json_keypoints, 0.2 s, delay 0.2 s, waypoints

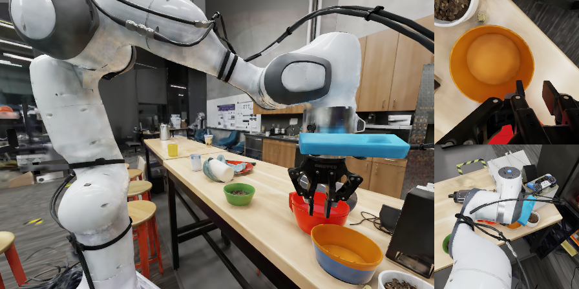R 450 208 115, -2 -1 -100, -98 -21 2, 28. Camera 440 -202 320, -50 85 -15, 87 50 -3
{"arm": {"points": [452.9, 209.7, 234.8, 473.8, 213.3, 114.3, 427.2, 203.1, 115.3]}}

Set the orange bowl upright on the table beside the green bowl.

{"arm": {"points": [441.7, 198.0, 189.3, 464.4, 202.8, 69.2, 418.6, 192.5, 69.3]}}
